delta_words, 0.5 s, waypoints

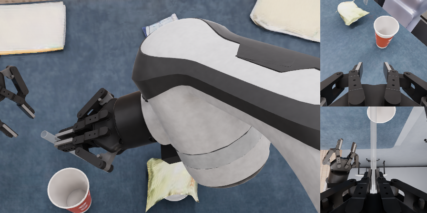R -140 548 222, -87 49 -5, 5 -1 -100, 6. L -273 675 313, 48 81 -33, -56 0 -83, 40. Camera 842, 0 89 45, 100 0 0

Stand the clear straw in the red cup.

R left 52 down 16 near 22 tipleft 10 close 6 L right 0 tipaway 0 open 1
